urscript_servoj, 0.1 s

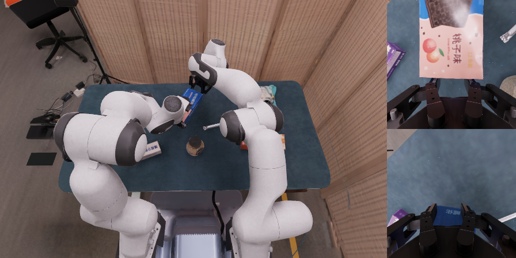R joints 12 53 7 -65 14 114 -10, 707 27 118, -13 30 -95, -43 -88 -21, 45. L joints -8 7 -3 -146 41 167 -68, 498 131 113, 32 8 -94, -42 -88 -22, 45. Camera -124 -10 1124, 50 4 -86, 6 -100 -1
servoj([0.2073, 0.9181, 0.1278, -1.1271, 0.2424, 1.9856, -0.1773]) # right
rq_move(119) # right
servoj([-0.1387, 0.1171, -0.0551, -2.5450, 0.7234, 2.9157, -1.1931]) # left
rq_move(121) # left

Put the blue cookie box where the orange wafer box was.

servoj([0.2073, 0.9312, 0.1328, -1.1393, 0.2439, 1.9955, -0.1787]) # right
rq_move(120) # right
servoj([-0.1356, 0.1434, -0.0556, -2.5343, 0.7217, 2.9348, -1.1917]) # left
rq_move(120) # left
